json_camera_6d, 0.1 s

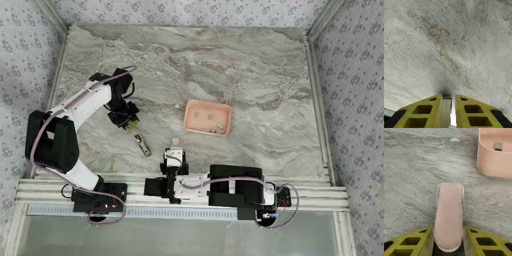R -66 94 907, -4 -66 75, 100 -3 2, 26. L -232 -12 901, 15 50 85, 82 -55 18, 9. Camera 909, 0 -31 -95
{"right": {"position": [-0.066, 0.094, 0.907], "rotation": [-0.004, -0.750, -0.662, 0.999, -0.027, 0.024], "gripper": 0.026}, "left": {"position": [-0.232, -0.012, 0.901], "rotation": [-0.555, -0.672, 0.491, 0.818, -0.547, 0.175], "gripper": 0.009}}

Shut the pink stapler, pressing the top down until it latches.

{"right": {"position": [-0.063, 0.094, 0.907], "rotation": [-0.020, -0.746, -0.666, 0.999, -0.033, 0.006], "gripper": 0.000}, "left": {"position": [-0.235, -0.008, 0.893], "rotation": [-0.541, -0.674, 0.503, 0.829, -0.529, 0.181], "gripper": 0.009}}
